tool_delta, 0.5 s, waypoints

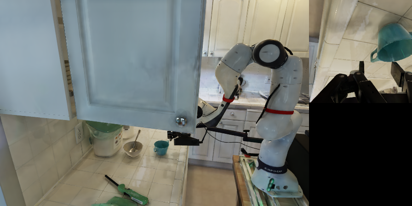R 124 603 1052, -20 78 60, -98 -12 -17, 44. Camera 730, 0 33 94, 100 0 0

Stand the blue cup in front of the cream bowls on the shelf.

R500526524497496512501
